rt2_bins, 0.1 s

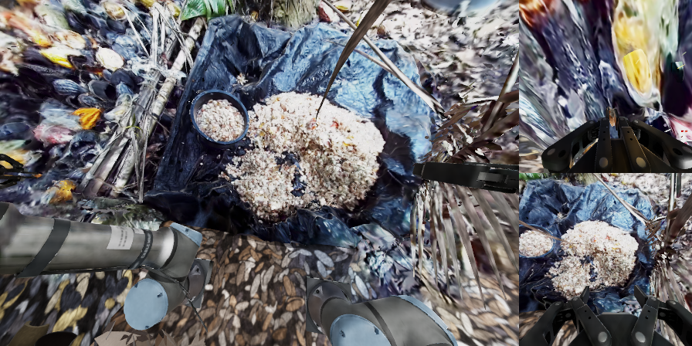R 370 -340 534, 50 1 -87, -2 -100 -3, 88. L 308 885 340, 24 0 -97, 97 -7 24, 13. Camera 228 -40 803, 36 11 -93, 13 -99 -7

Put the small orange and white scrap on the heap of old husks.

0 128 128 128 128 128 128 0 128 129 128 128 128 128 243
